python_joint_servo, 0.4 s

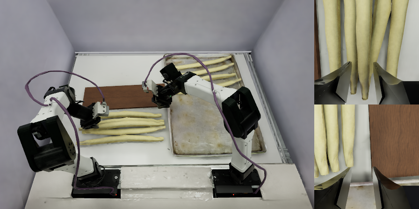R joints 37 117 90 -36 -28 -47, 342 29 83, 3 62 -78, 100 1 4, 37. L joints 19 88 57 -66 34 102, 241 319 81, 9 -56 -82, -99 -16 0, 38. Camera -109 45 859, 50 -1 -87, -1 -100 1
right.servo_j([0.640, 2.043, 1.575, -0.623, -0.495, -0.824])
right.gripper.move(0.037)
left.servo_j([0.326, 1.528, 0.999, -1.156, 0.595, 1.783])
left.gripper.move(0.038)

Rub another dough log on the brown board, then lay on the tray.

right.servo_j([0.749, 1.910, 1.296, -0.262, -0.598, -0.598])
left.gripper.move(0.037)
